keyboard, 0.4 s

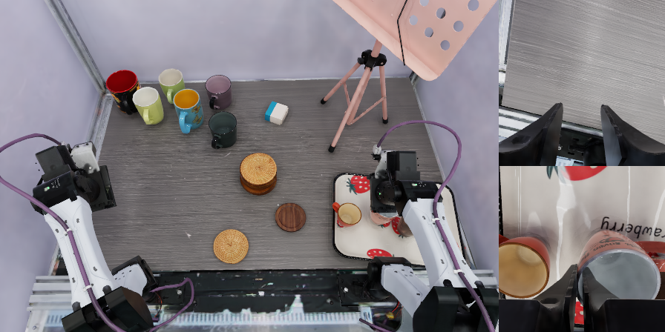R 321 866 375, 0 89 45, 100 -1 1, 6. L -383 775 349, -13 87 48, 96 -1 28, 38. Camera 951, -2 86 50, 100 2 0

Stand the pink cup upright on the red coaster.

R> a1 r24 x6 L> x1
